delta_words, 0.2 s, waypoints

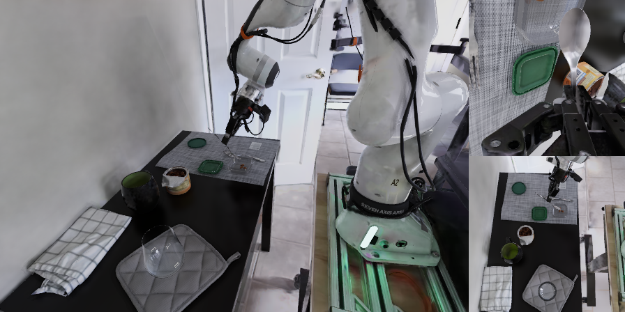R -52 432 804, -51 69 -52, -5 -63 -78, 6. Camera 541, -2 53 85, 100 4 0

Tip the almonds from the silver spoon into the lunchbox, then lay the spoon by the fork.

R right 18 up 5 away 9 tipaway 6 cw 3 tipright 14 close 6
